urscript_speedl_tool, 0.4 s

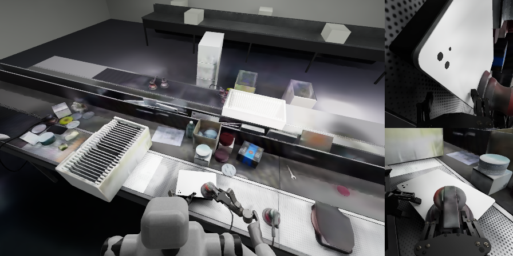R 186 1139 495, -68 24 69, 71 -3 70, 39. L 37 1222 483, 54 59 61, 39 -81 44, 72. Camera 1286, 2 72 70, 100 -3 0

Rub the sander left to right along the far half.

speedl(in_tool([0.004, 0.003, -0.003, -0.02, 0.01, -0.01]), a=5) # right
rq_move(255) # right
speedl(in_tool([0.000, 0.003, -0.001, 0.00, -0.01, 0.01]), a=5) # left
rq_move(0) # left
